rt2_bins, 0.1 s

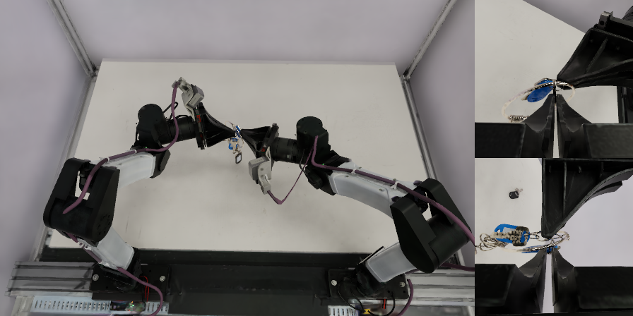R 323 17 213, 26 95 -19, 33 9 94, 2. L 335 55 213, 28 -96 -2, -89 -26 37, 2. Camera -171 21 956, 50 1 -87, 2 -100 0

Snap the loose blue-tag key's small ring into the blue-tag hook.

0 128 128 128 128 128 128 255 128 128 128 128 128 128 255
